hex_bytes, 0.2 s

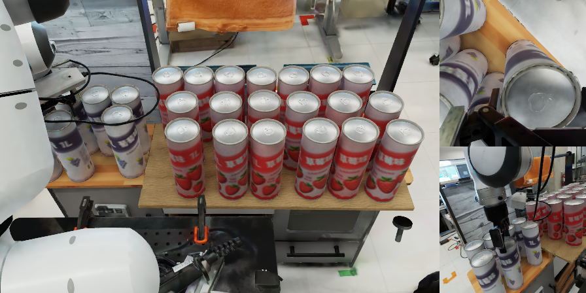R -444 701 716, 0 100 -2, -73 -1 -68, 88. Camera 908, -3 75 67, 100 4 0

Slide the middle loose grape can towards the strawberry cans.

80A7FF837800800800000
